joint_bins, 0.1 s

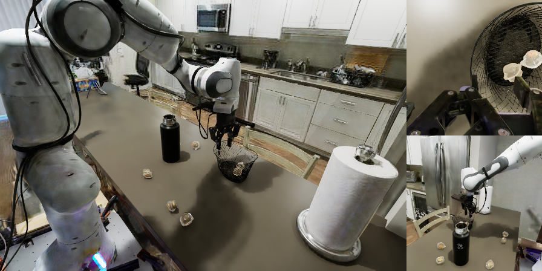R joints 8 6 -13 -119 -2 124 104, 555 -58 153, -3 -6 -100, 96 -30 -1, 50. Camera -15 -498 594, 62 62 -48, 72 -70 4

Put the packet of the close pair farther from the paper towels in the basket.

131 115 133 114 128 129 129 144
